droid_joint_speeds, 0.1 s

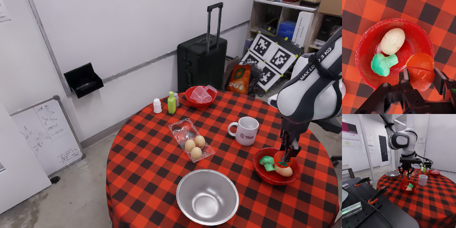R joints 0 24 -12 -141 24 159 -70, 431 -106 139, -6 8 -99, -59 80 10, 39. Camera 302 505 750, 58 -51 -63, -69 -72 -4

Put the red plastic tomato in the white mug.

[0.00, 0.00, 0.00, 0.00, 0.00, 0.00, 0.00, 1.00]
